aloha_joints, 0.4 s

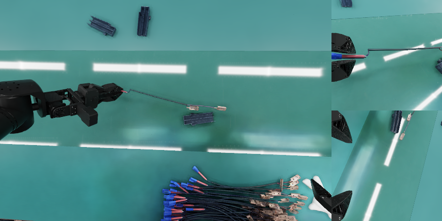R joints 26 -25 -45 -145 32 72 97, 273 -443 221, 53 23 -82, 38 -93 -1, 92. L joints 80 145 15 -64 36 -40 0, 529 231 64, 30 -58 -75, -79 29 -54, 10. Camera 412 -5 725, 6 6 -100, 3 -100 -6
[1.397, 2.527, 0.254, -1.114, 0.637, -0.697, 0.001, 0.11, 0.452, -0.440, -0.790, -2.538, 0.557, 1.252, 1.699, 1.00]

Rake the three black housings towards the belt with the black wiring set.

[1.399, 2.524, 0.255, -1.111, 0.640, -0.698, -0.004, 0.00, 0.452, -0.440, -0.790, -2.538, 0.557, 1.252, 1.699, 1.00]
